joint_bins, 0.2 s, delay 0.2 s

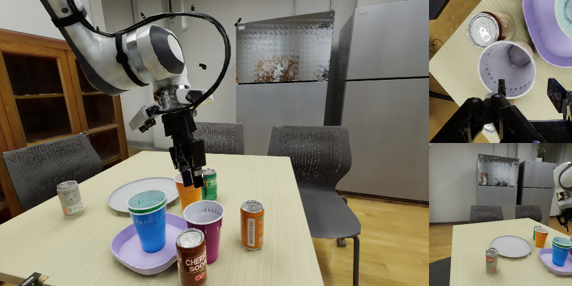R joints -22 5 8 -139 -24 132 44, 419 -157 173, -22 -24 -95, 62 71 -33, 51. Camera 1 -317 384, 94 23 -26, 23 -97 -4

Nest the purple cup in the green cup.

128 141 126 130 121 137 135 149
